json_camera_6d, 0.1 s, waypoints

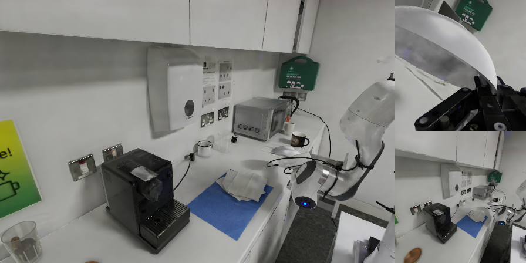R 533 129 985, 40 -40 82, 79 -31 -53, 10. Camera 600, 0 -93 -36
{"arm": {"position": [0.533, 0.129, 0.985], "rotation": [-0.467, -0.864, -0.191, 0.788, -0.308, -0.533], "gripper": 0.010}}

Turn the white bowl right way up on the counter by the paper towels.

{"arm": {"position": [0.520, 0.076, 0.991], "rotation": [-0.233, -0.961, -0.149, 0.880, -0.142, -0.454], "gripper": 0.000}}
